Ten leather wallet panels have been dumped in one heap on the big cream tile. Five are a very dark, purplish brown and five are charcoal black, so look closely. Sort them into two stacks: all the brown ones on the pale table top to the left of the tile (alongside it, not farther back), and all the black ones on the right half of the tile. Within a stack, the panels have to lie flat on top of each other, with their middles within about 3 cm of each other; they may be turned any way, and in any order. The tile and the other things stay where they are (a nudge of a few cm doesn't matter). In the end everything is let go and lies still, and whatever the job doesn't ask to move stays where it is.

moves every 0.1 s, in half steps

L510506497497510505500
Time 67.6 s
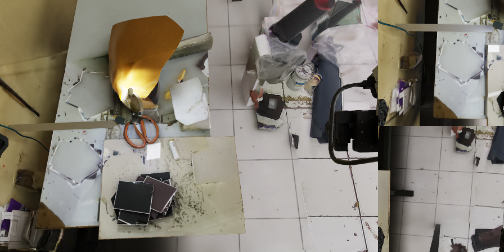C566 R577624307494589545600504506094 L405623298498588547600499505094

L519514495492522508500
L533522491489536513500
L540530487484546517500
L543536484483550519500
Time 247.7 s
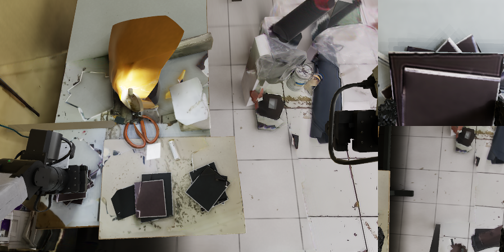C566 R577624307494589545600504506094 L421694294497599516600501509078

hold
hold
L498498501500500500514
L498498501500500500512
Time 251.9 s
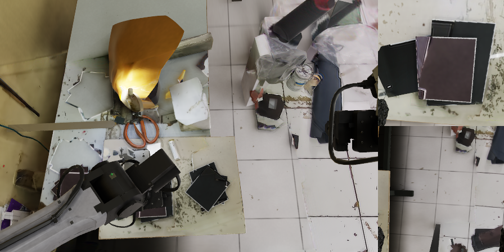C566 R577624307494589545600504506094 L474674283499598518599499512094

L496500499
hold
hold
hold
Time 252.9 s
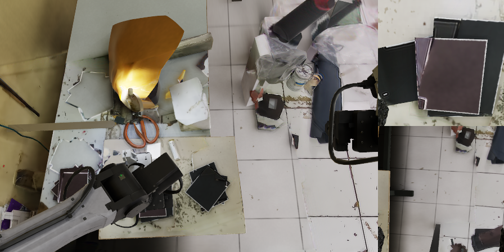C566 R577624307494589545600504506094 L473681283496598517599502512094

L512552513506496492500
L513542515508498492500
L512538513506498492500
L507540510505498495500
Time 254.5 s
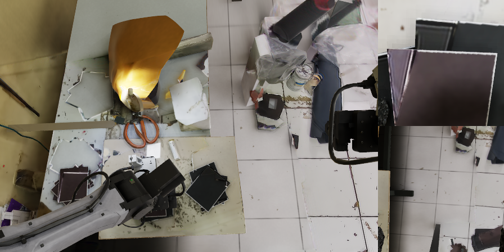C566 R577624307494589545600504506094 L476692285498598519599499513094

L496514501
L496512501
L500506500
hold
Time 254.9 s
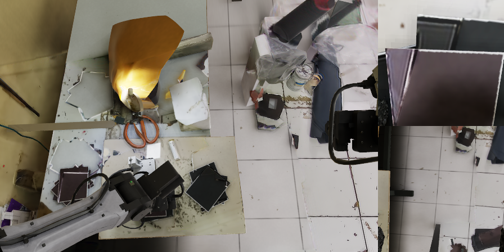C566 R577624307494589545600504506094 L475694284498598519599499513094

hold
hold
L501500502500500500473
L501500502500500500473
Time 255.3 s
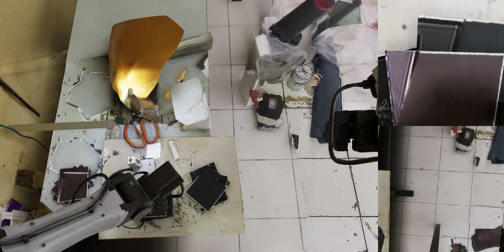C566 R577624307494589545600504506094 L475694285498598520599500513080

L504500499499500498486
L504500499499500498490
L504500499499500498490
L502500499499500498490
hold
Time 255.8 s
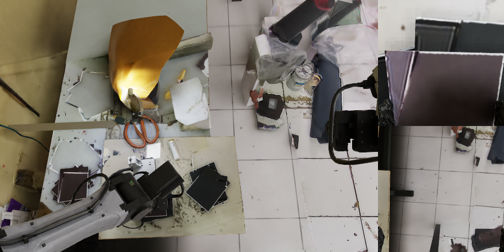C566 R577624307494589545600504506094 L475694285498598520599499513078

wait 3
L498482499
L494464500
L462444505
L432424511
L408422513498502501490
L395440504495506505490
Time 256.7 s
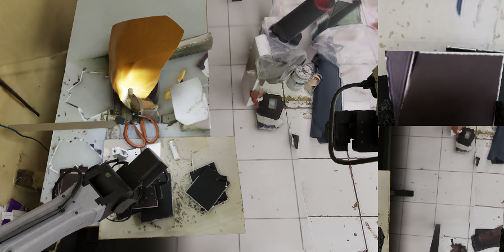C566 R577624307494589545600504506094 L467685290501597523598494518078

L394466492490510509490
L392482487488512510490
L397482489490512507490
L400480493493514506490
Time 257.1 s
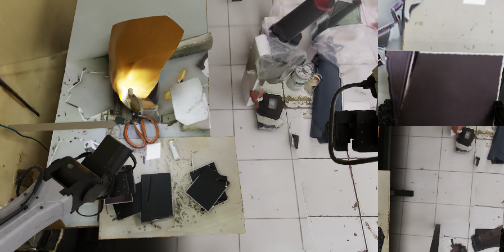C566 R577624307494589545600504506094 L451684292498598521598498520078

L405484494493514504490
L407490493493516504490
L409492494493516504490
L413500495495516504490
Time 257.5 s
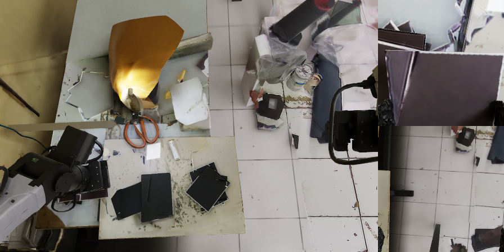C566 R577624307494589545600504506094 L435684294496598519598500520078

L422502495494516502490
L441502496496516501490
L456504500500516500490
L468508503501516498490
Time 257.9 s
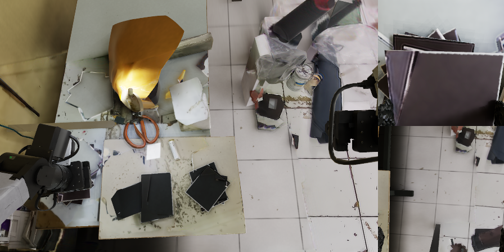C566 R577624307494589545600504506094 L424687294495599515598502519078

L472510504501514498490
L481512505501512498490
L489514505501510498490
L492516502499510498490
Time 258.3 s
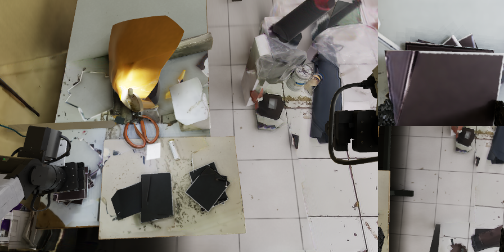C566 R577624307494589545600504506094 L421690294495599516599502517078

L496512501499508498490
L499510502501506498490
L499510502501506498490
L498510501
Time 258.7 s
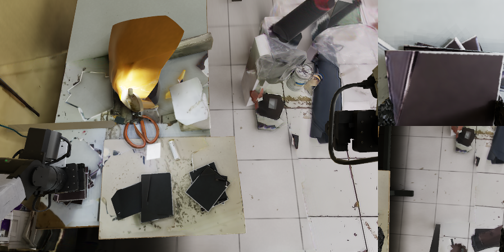C566 R577624307494589545600504506094 L420692294495598517599502516078

L500508500
L500508500
L500506500
L501502498
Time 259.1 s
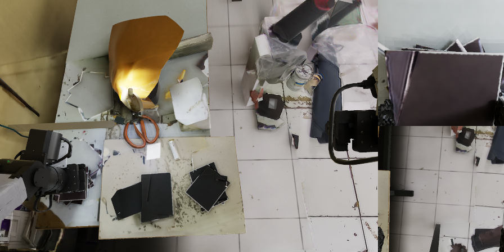C566 R577624307494589545600504506094 L420694295495598517599502516078

hold
hold
hold
L501498496
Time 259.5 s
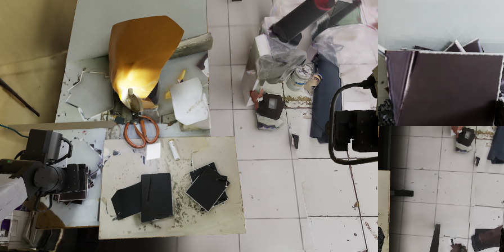C566 R577624307494589545600504506094 L420694295496598517599502515078

L499498496
L499498496
hold
hold
